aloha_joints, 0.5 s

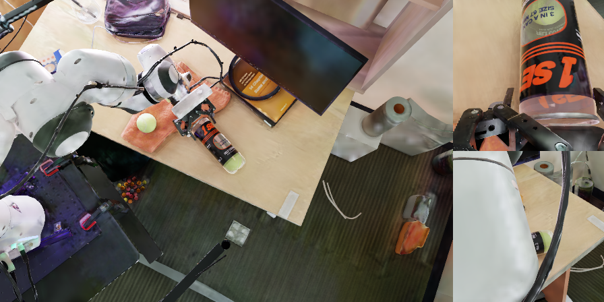R joints 1 62 4 -94 -70 126 -32, 598 -89 30, 2 -71 -71, -100 -3 0, 88. Camera 446 -385 1208, 14 16 -98, 77 -64 0
[0.013, 1.082, 0.074, -1.636, -1.216, 2.200, -0.564, 1.00]

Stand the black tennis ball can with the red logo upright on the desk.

[0.018, 1.083, 0.069, -1.636, -1.219, 2.204, -0.561, 0.40]
